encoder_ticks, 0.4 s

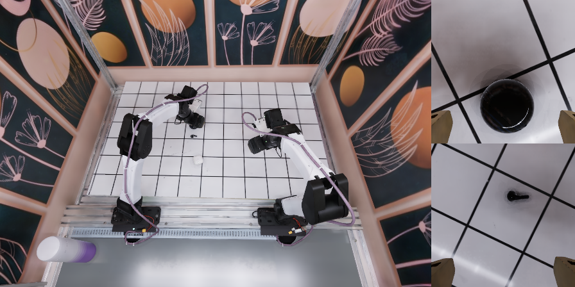R joints 14 73 54 -47 -5 -11, 283 -225 122, 37 18 -91, 43 -90 0, 72. L joints -25 126 100 -43 0 -1, 458 92 46, 31 -14 -94, -42 -91 0, 75. Camera -186 -53 947, 49 2 -87, 1 -100 -2
2206,2883,2662,1518,1987,1921,72,1766,3486,3182,1557,2047,2041,75

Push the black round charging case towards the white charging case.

2206,2883,2662,1518,1987,1921,72,1764,3520,3173,1586,2044,2040,76
